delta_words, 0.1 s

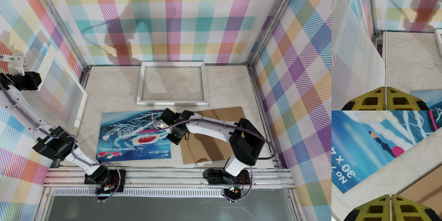R 18 883 351, -17 98 10, 53 0 85, 0. L -548 563 496, 1 60 80, 100 -3 1, 1. Camera 960, -2 86 50, 100 3 0

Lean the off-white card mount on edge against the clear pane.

R tipaway 0 L left 3 up 2 away 4 tipaway 1 cw 1 close 1
